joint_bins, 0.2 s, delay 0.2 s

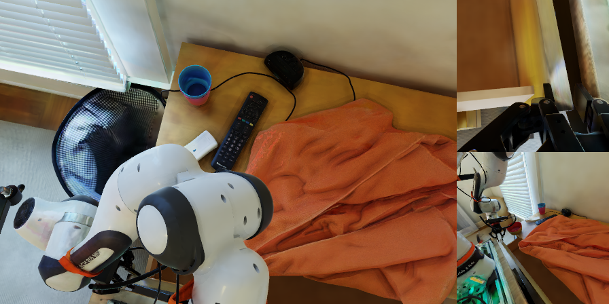R joints 0 51 53 -138 -54 111 12, 137 229 -46, -19 -59 -78, -98 5 20, 28. Camera 196 6 1338, 22 7 -97, 30 -95 0

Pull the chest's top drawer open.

106 116 153 129 139 116 95 82
